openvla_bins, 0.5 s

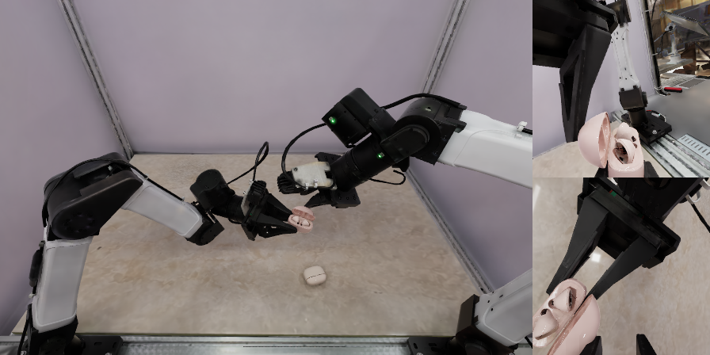R 86 41 534, -51 47 72, -21 -88 43, 23. L 54 94 540, 88 18 -44, -41 73 -54, 20. Camera 642, -1 -77 -64

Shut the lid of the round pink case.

122 135 116 127 128 128 64 129 129 127 128 128 128 38
